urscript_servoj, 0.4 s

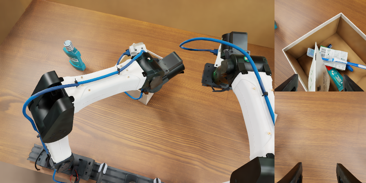R joints 12 94 85 -58 4 9, 378 -185 203, 38 1 -93, 4 -100 0, 42. L joints -43 105 86 -60 -44 -74, 359 80 184, 57 42 -70, 60 -80 1, 56. Camera -17 -22 823, 41 11 -90, 27 -96 1
servoj([0.2116, 1.6426, 1.4751, -1.0134, 0.0675, 0.1487]) # right
rq_move(146) # right
servoj([-0.7539, 1.8280, 1.4981, -1.0390, -0.7756, -1.2887]) # left
rq_move(108) # left

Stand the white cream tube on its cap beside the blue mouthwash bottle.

rq_move(144) # right
servoj([-0.7442, 1.8246, 1.4772, -1.0201, -0.7712, -1.2725]) # left
rq_move(109) # left
